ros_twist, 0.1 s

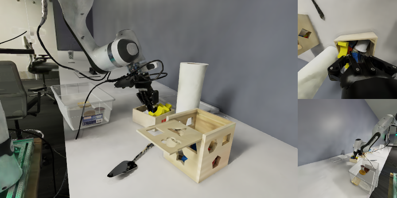R 563 42 58, 30 -23 -93, -18 94 -29, 29. Camera 209 -628 359, 42 85 -31, 90 -43 5

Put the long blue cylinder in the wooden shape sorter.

twist: {linear: {x: -0.005, y: 0.000, z: 0.006}, angular: {x: 0.00, y: -0.01, z: 0.04}}
gripper: {position: 0.000}
